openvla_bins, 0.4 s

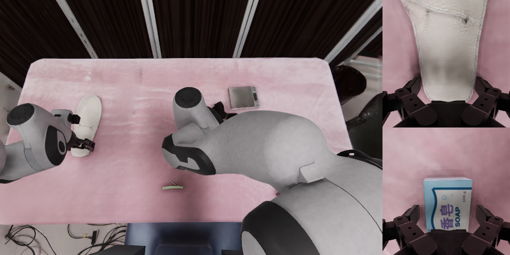R -10 41 874, 0 36 93, -62 73 -29, 85. L -435 82 871, 0 36 93, 100 4 -2, 85. Camera 854, 0 -36 -93

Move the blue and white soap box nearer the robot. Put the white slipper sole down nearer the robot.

128 128 129 128 128 128 135 127 128 129 129 128 128 232
